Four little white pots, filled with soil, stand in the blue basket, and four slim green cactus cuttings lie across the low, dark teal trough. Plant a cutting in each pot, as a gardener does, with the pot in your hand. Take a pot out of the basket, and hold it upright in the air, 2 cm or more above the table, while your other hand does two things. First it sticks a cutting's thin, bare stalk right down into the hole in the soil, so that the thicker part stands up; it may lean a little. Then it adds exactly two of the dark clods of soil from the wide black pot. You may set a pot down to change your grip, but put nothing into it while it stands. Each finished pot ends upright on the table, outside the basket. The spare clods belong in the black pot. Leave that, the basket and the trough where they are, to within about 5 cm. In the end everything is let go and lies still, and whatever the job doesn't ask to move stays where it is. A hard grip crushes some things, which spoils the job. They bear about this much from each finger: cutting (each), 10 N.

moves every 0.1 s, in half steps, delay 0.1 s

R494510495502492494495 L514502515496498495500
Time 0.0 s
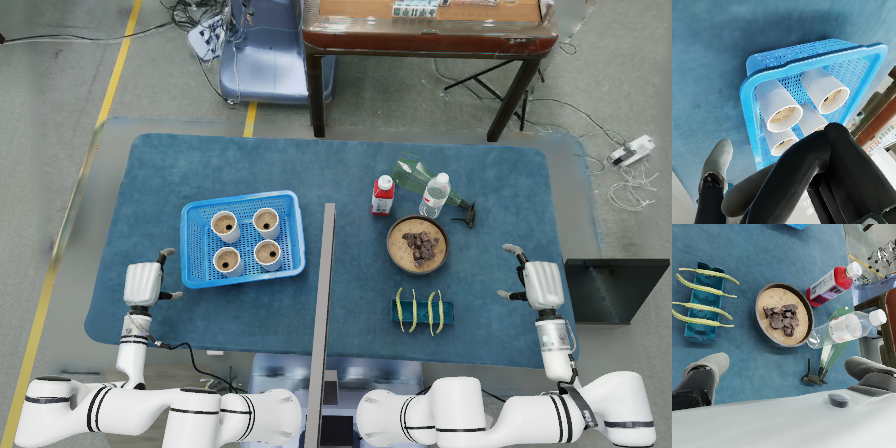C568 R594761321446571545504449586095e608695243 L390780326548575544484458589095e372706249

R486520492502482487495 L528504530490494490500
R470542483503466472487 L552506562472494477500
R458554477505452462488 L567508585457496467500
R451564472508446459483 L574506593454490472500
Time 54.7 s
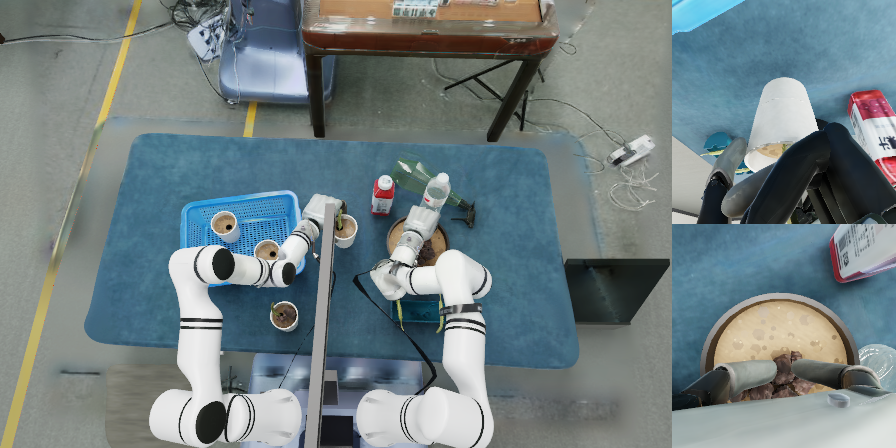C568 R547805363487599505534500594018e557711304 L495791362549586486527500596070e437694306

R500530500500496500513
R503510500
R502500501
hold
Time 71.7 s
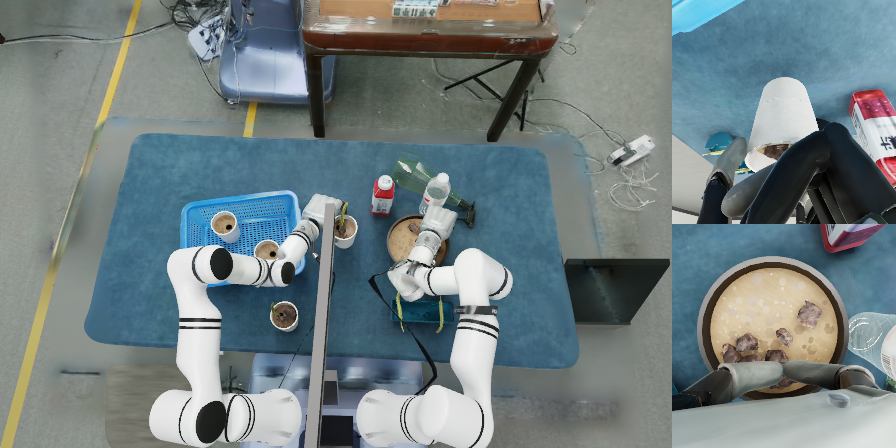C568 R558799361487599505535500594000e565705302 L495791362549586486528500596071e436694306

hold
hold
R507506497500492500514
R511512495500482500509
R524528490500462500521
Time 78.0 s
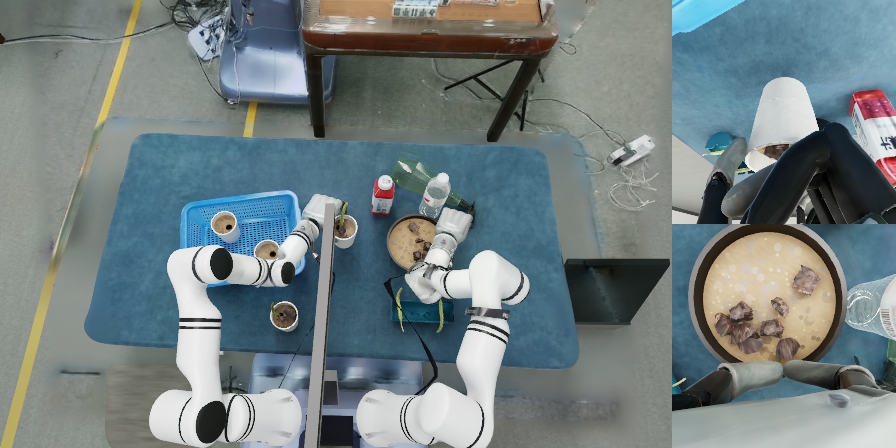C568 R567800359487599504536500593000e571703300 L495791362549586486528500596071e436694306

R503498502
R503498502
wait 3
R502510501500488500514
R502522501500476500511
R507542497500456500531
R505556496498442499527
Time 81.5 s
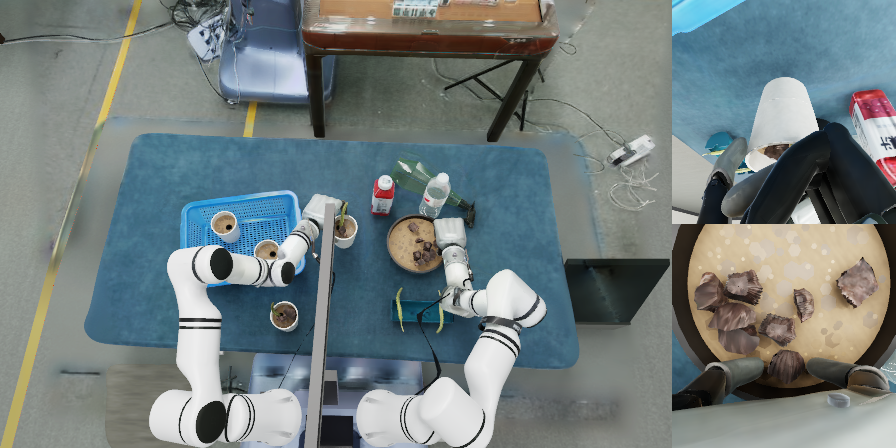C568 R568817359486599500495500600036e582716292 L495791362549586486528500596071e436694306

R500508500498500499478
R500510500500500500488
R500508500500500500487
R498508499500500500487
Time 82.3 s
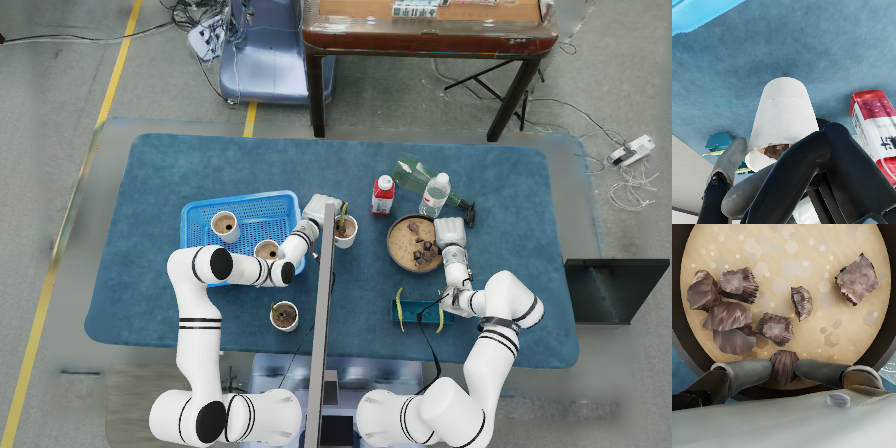C568 R569819360486599500495499600018e582717292 L495791362549586486528500596071e436694306

R497444498500518500490
R499422502503534500500
R494424505502546501500
R498434503502554501500
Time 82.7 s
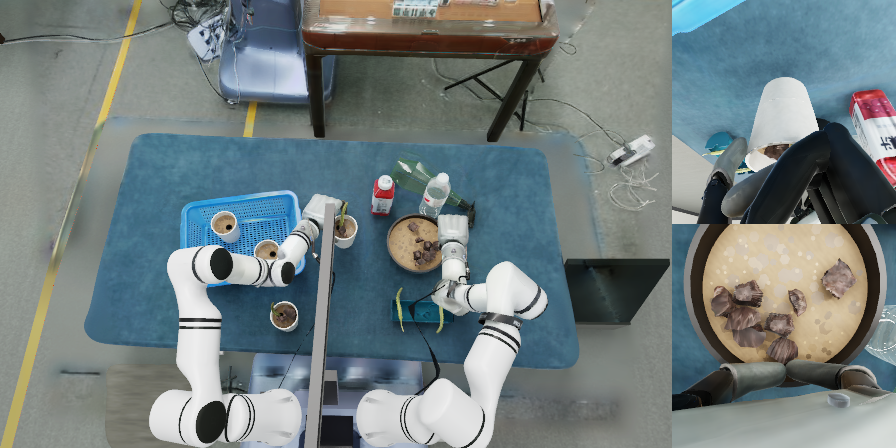C568 R569808359487599501511500599001e579708295 L495791362549586486528500596071e436694306

R493456500500542503500
R494472501500526503500
R498488499499512502500
R496494502
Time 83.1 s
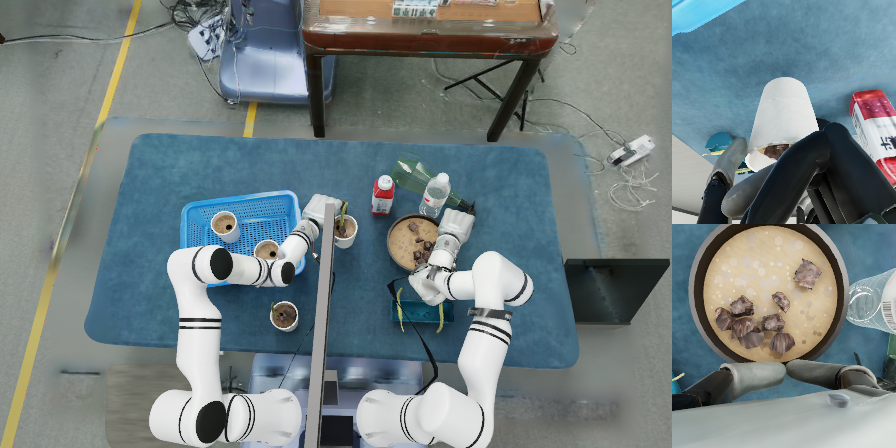C568 R569800359487599504535500594001e572703299 L495791362549586486528500596071e436694306

hold
R499498504
R498498503
hold
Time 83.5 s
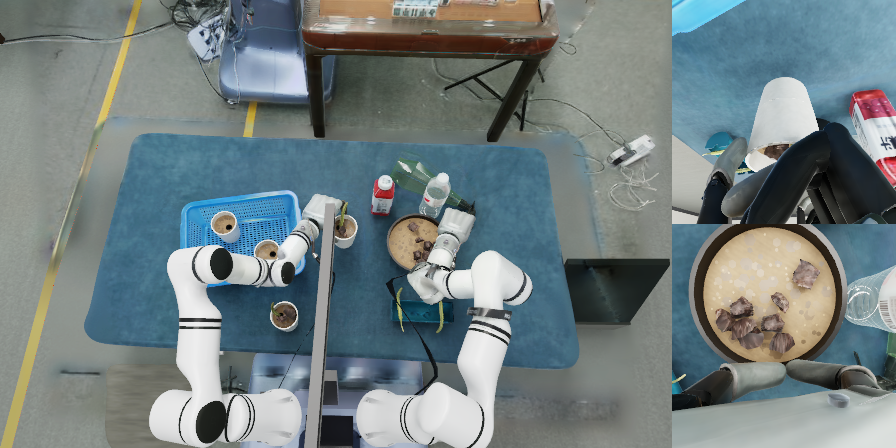C568 R569800359487599505536501593001e572703300 L495791362549586486528500596071e436694306

hold
hold
hold
R491506506500492500514
R481512513500484500508
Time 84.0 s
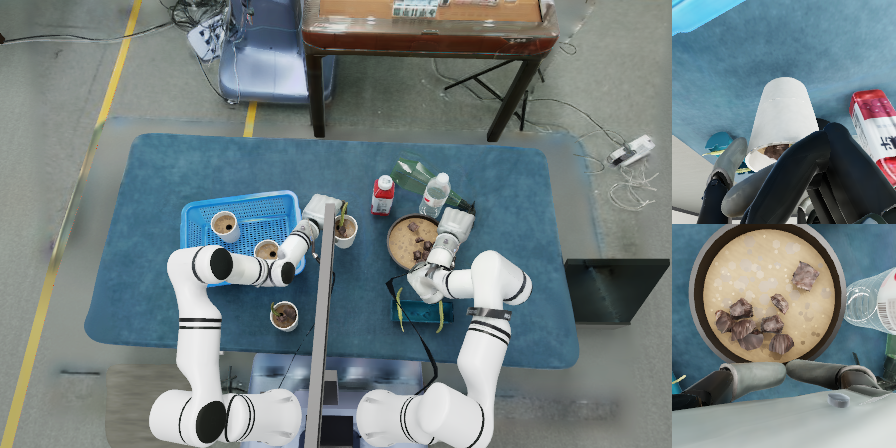C568 R568799360487599505535500594001e572703300 L495791362549586486528500596071e436694306

R459528527500468500516
R442540540500454500515
R436544540500452500523
R444542536500456500517
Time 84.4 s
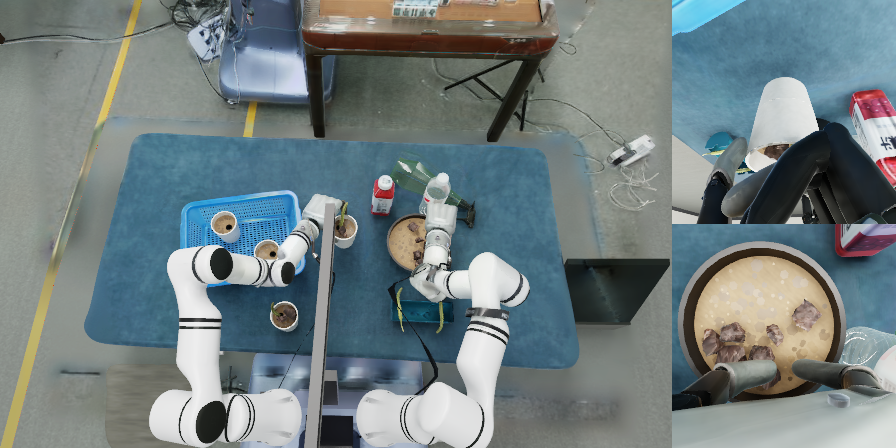C568 R558805366486599502511500599017e572706300 L495791362549586486528500596071e436694306

R462530525498470499514
R479520515498482499508
R493508507500492500506
R498504499
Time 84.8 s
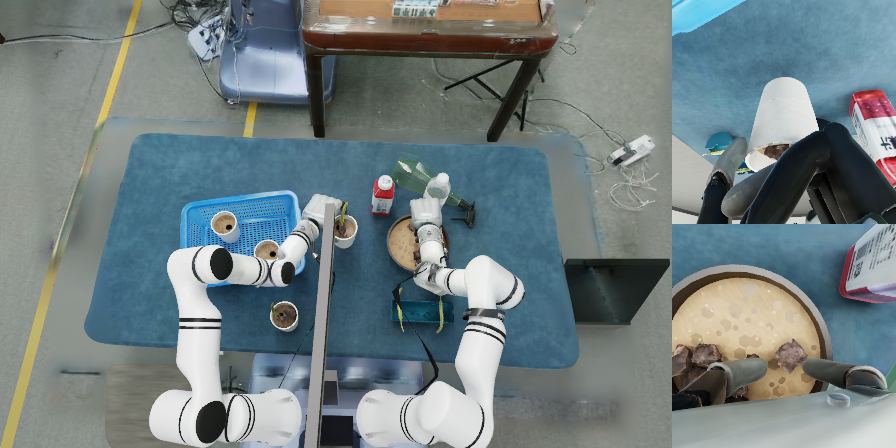C568 R551810371486599499492500600030e571711300 L495791362549586486528500596071e436694306

R503502500
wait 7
R500506500500500500505
R500512500500500500505
R500516500
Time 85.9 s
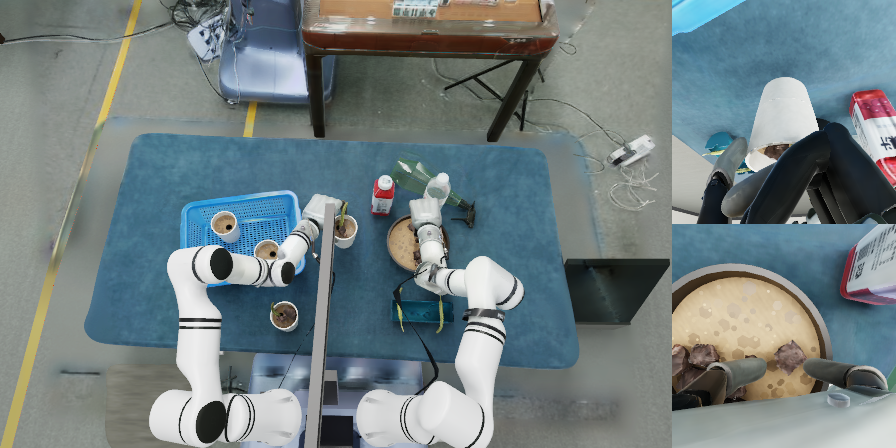C568 R551811371486599499492500600032e571712299 L495791362549586486528500596071e436694306

R500510500
R501510498
R500512497
R501512496
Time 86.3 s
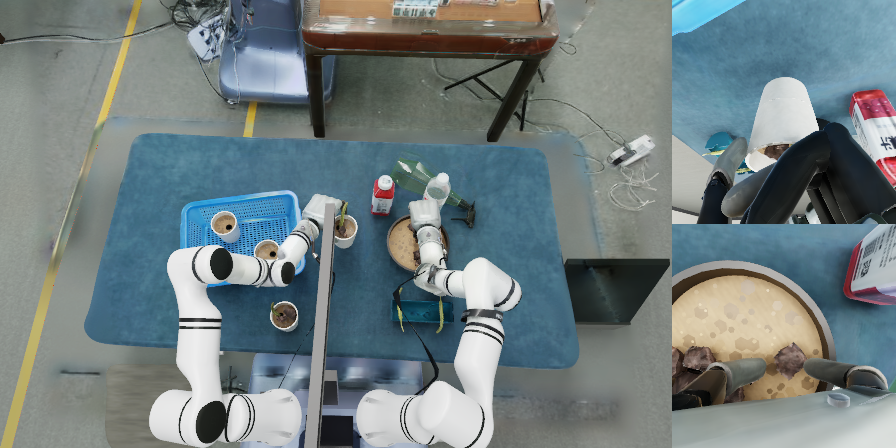C568 R551813371486599499492500600032e571714299 L495791362549586486528500596071e436694306

R501510496
R502512494
R501512491
R501514491
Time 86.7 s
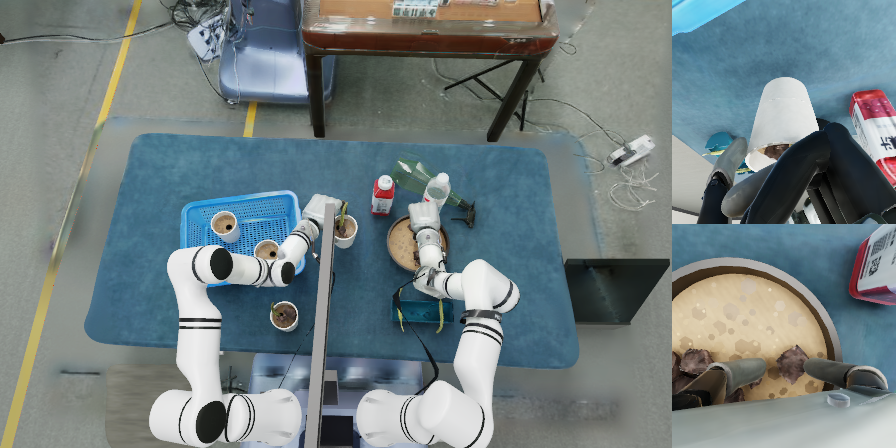C568 R551815370486599499492499600032e571716299 L495791362549586486528500596071e436694306

R503520490
R500500500500500500500
R500500500
R499492509
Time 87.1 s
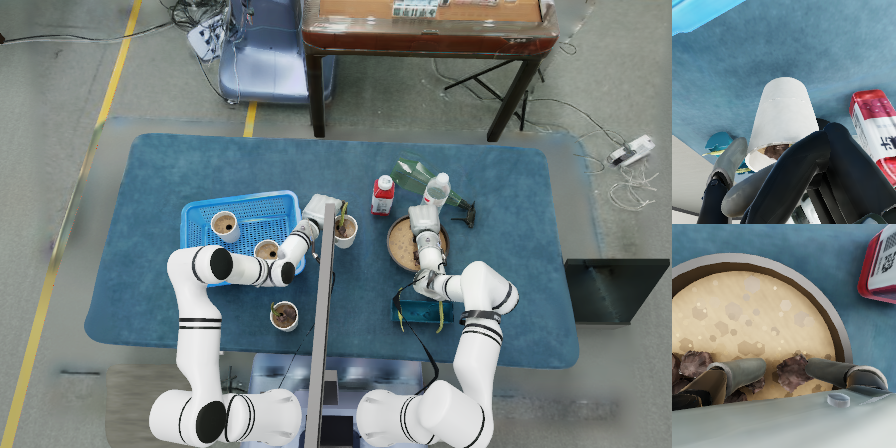C568 R551817370486599499492500600032e571718299 L495791362549586486528500596071e436694306

hold
hold
hold
R500504497500500500486
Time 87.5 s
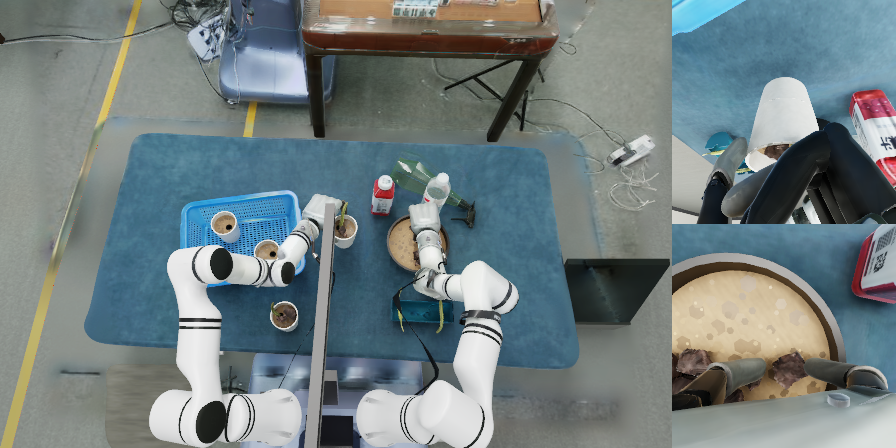C568 R551816370486599500492499600032e571718299 L495791362549586486528500596071e436694306

R500510493500498500486
R502512494500498500481
R505512496498500499487
R503508500498500499487
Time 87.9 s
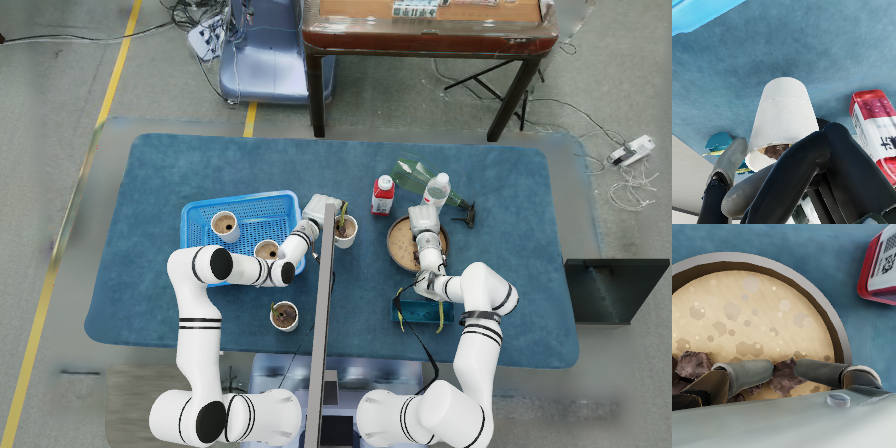C568 R551818369486599500491499600014e571719298 L495791362549586486528500596071e436694306

R501506498500500500493
R501504498500500500493
R500504497500500500493
R500502497
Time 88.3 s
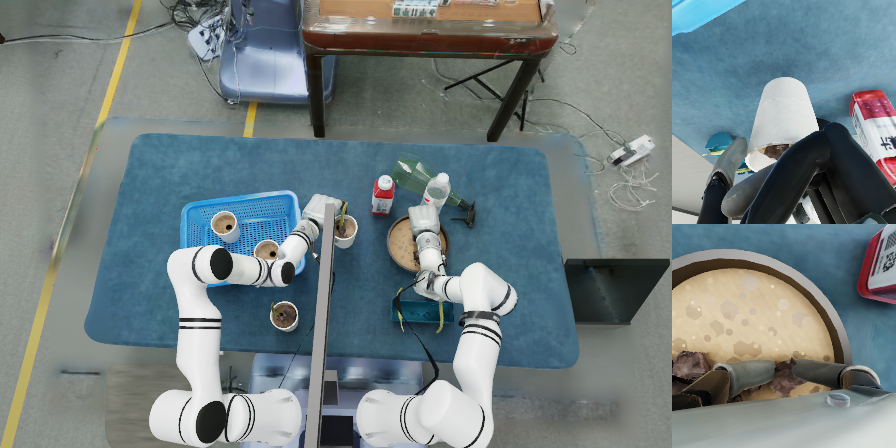C568 R551818370486599500491499600012e571719298 L495791362549586486528500596071e436694306

R501502496
R501502496
R501502496
R501502498
R501502498
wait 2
R501486498
R501468498
R500440503500520500493
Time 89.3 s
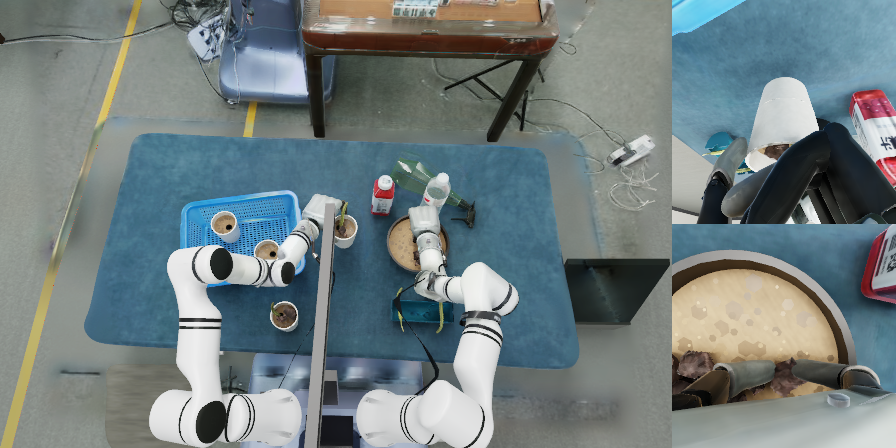C568 R551817368486599499491500600012e570717299 L495791362549586486528500596071e436694306

R500420507501540498493
R493422510502552501493
R495434506503558502493
R496454505503544500493
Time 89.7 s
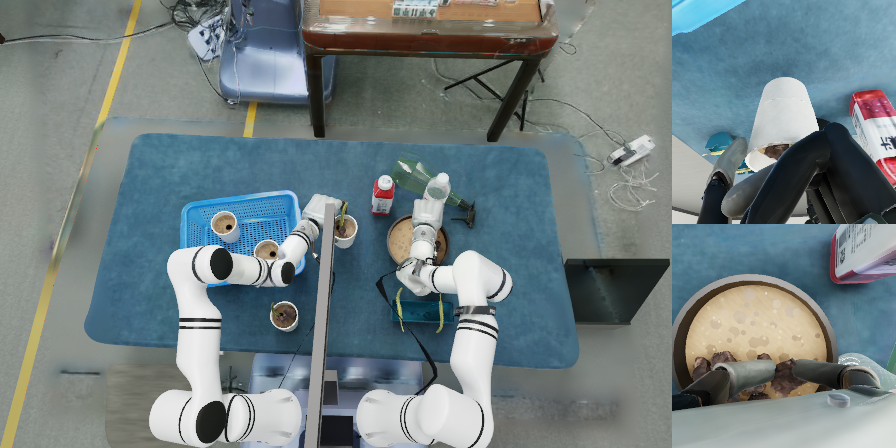C568 R552804369486599502519501598012e564708302 L495791362549586486528500596071e436694306

R495470504503528500493
R498484503502512501493
R499490504
R499494504
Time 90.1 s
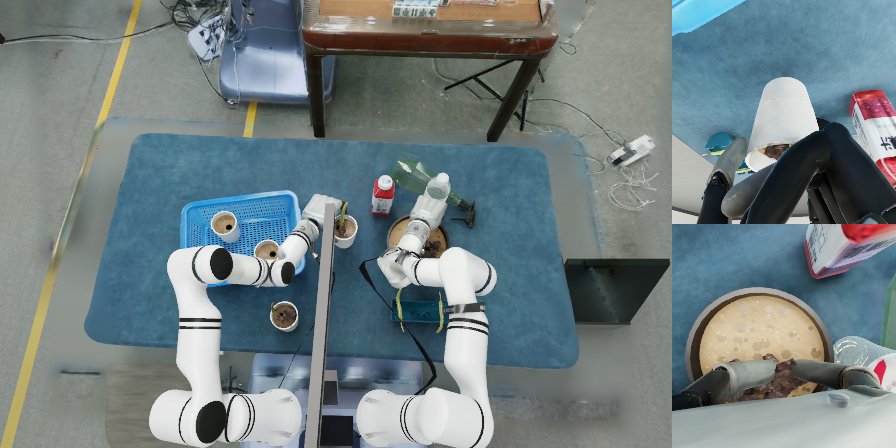C568 R551800369487599505535500594012e558706304 L495791362549586486528500596071e436694306

R500496503
R500496503
R500496503
R499496502
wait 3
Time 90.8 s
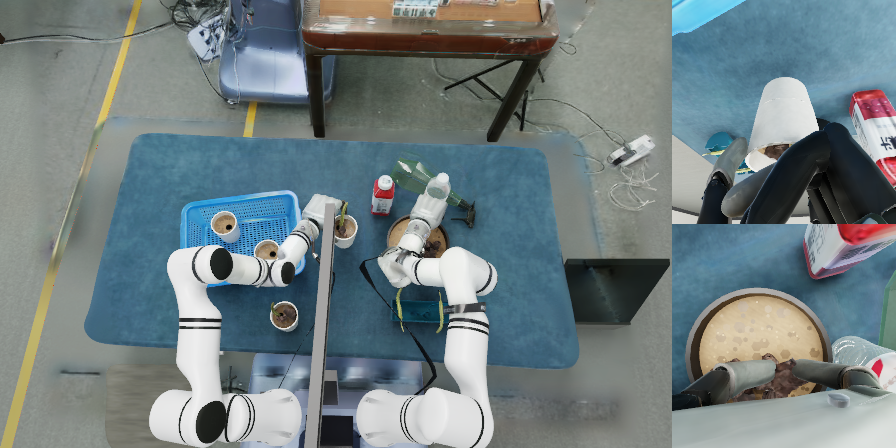C568 R552799369486599505535500594012e558706304 L495791362549586486528500596071e436694306

R492492497504502505493
R486484492506504512493
R471466482512506524493 L517500497
R459452471517508534493 L532500496
R447442464520506544493 L566500494
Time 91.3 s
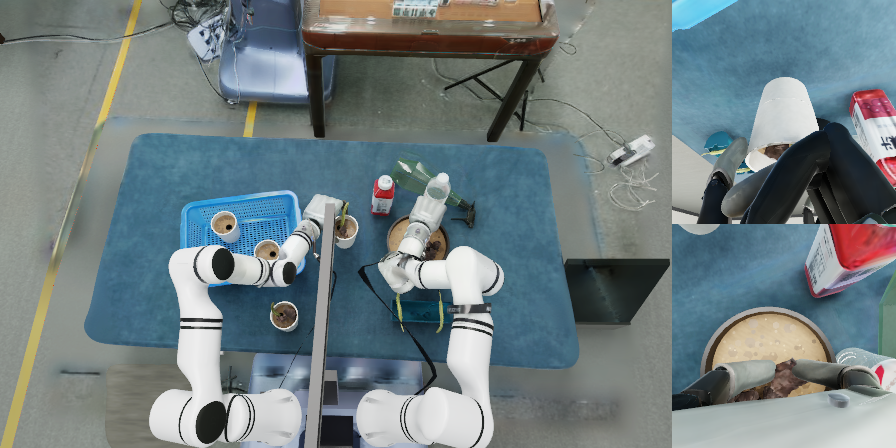C568 R547794366474596513539499592012e562703303 L496791361549586485528500596071e438694306

R442436464521506550493 L586498493
R448446470518504543493 L599498490
R452458478515504538493 L591500489
R452488495508502523493 L569500490
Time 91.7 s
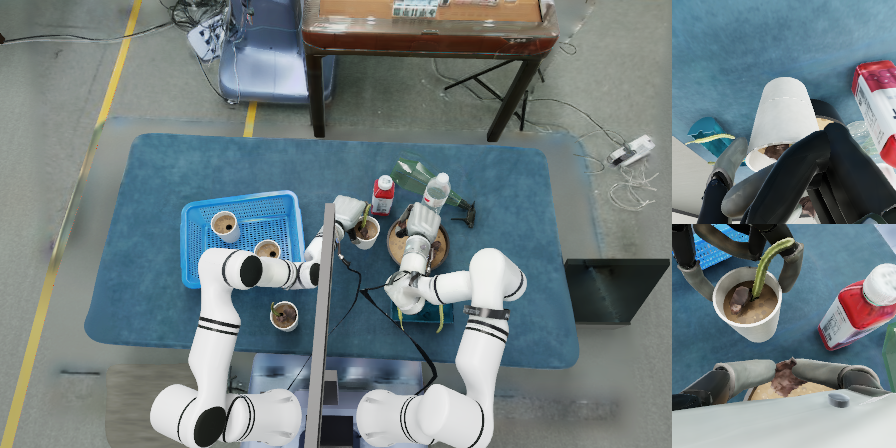C568 R535783360445580527543499590012e569701301 L512791360549586486528500596071e450696304

R453512511505500511493 L547500492
R458520514 L521500498
R472516512 L510500497
R485508507 L503500500
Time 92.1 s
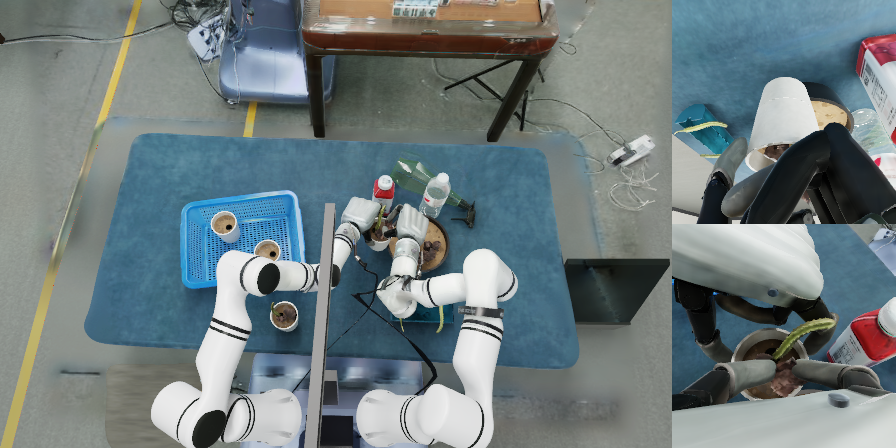C568 R527784361439574529543500590012e567705302 L520791359549586486528500596071e457697302

R494504501
hold
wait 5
R500500500500502500524
R500500500500502500524
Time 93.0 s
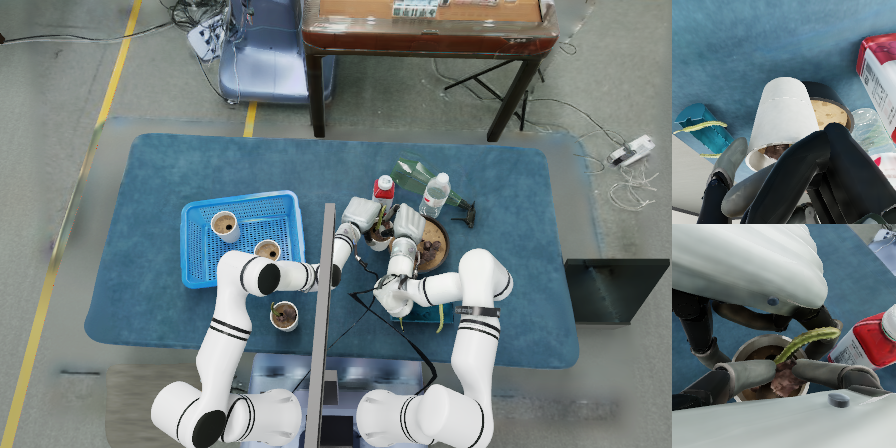C568 R526785362439574529544500590012e566706302 L520791359549586486528500596071e457697302

R500500500500500500514
R502500501500500500505
hold
hold
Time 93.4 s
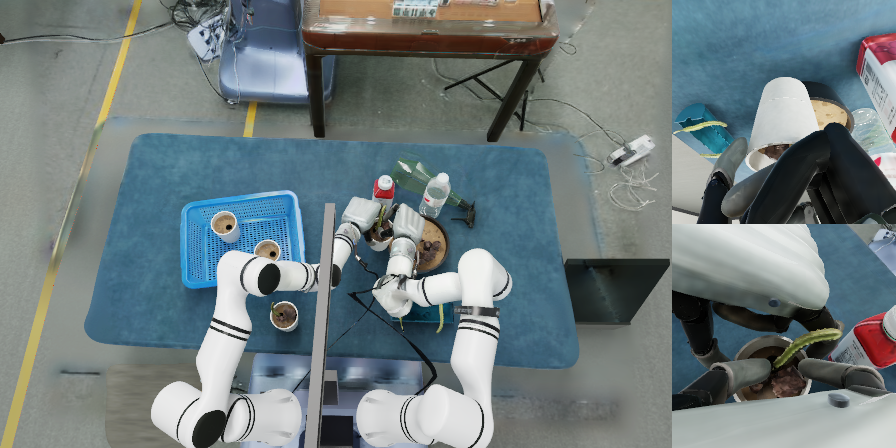C568 R525785362439574529544500590024e566706302 L520791359549586486528500596071e457697302

hold
R515492493
R529486487
R554484470499486492500 L483492493
R572482455498472486500 L466484485500502500490
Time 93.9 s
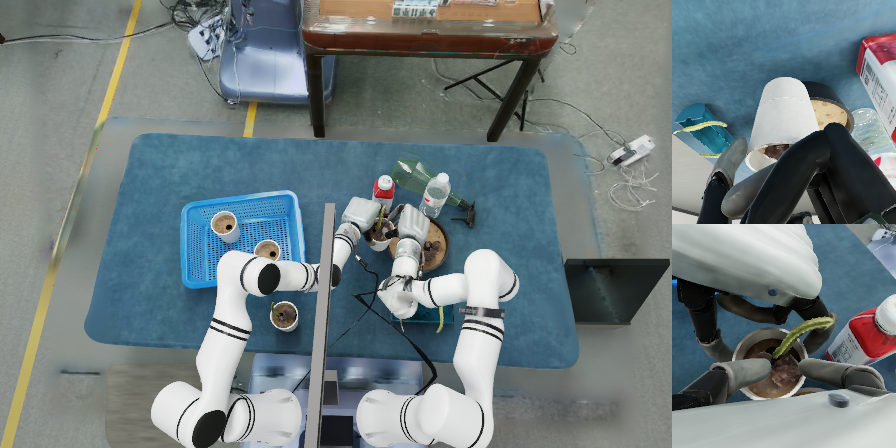C568 R529783360440575528542500591024e570703300 L520791359549586485528500596071e456696302

R566496454494456481500 L429466471502506501490
R546508457489444477500 L403452457502508501490
R537516455491438479500 L385452451504508501490
R540516455497438480500 L379458452507508500490
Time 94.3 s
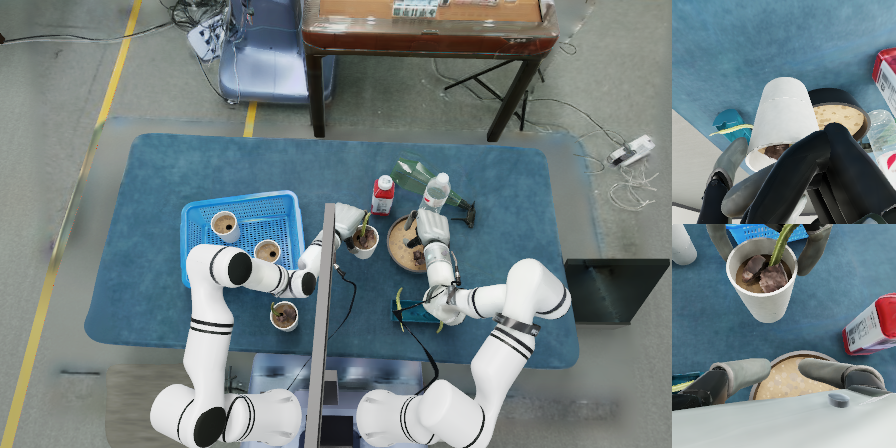C568 R541782352445583506510499599024e585692290 L506785351548586483533501594071e443688303

R543524450505438479500 L372466455506506499490
R541526446512438479500 L369470460506506499490
R539532439521442478496 L365478465506506499490
R537532438530444475500 L364482463504506501490
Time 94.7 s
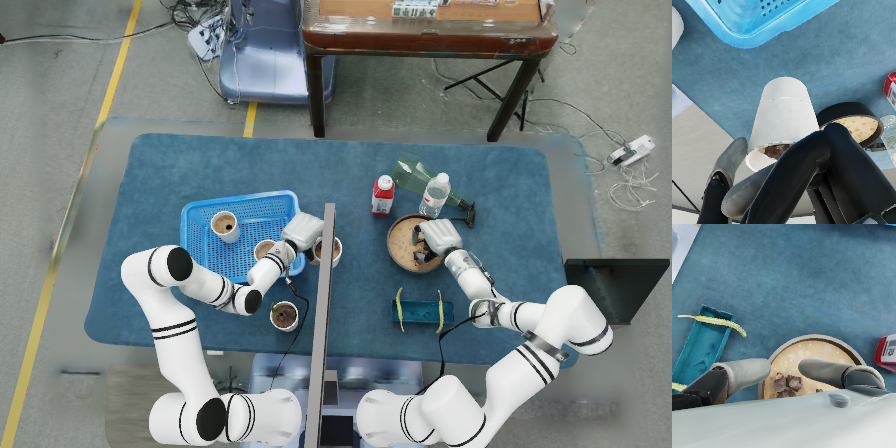C568 R547785344455589490473497596024e596690277 L484778342548586483537497593071e422681301

R531536433536446474500 L364486459503506502490
R528536434538450475500 L366490453502506501490
R525534434538454475500 L370496441500508503490
R525536434539454474500 L373502433499510504490
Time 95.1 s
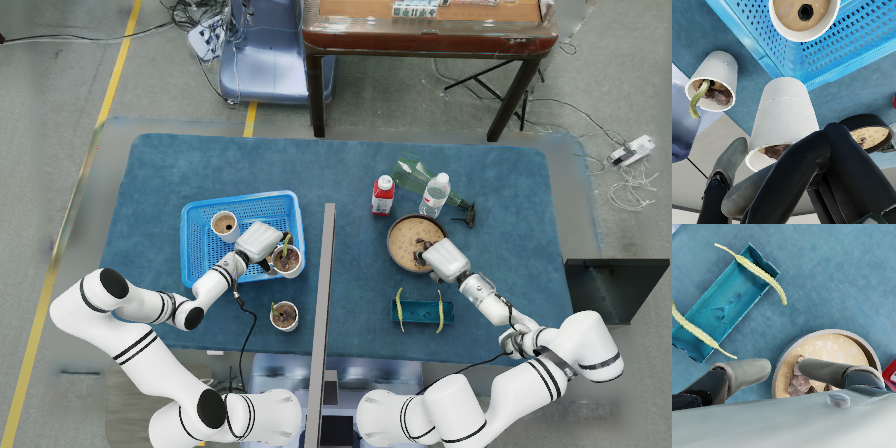C568 R555792330477597503434483573024e603700267 L455775333548586482542495591071e398677286

R525534434535454471500 L392530420498510503490
R525534434533456467500 L408554412496510505490
R524534436527454465500 L446582407492508501490
R524536436523454465500 L471598413494508501490
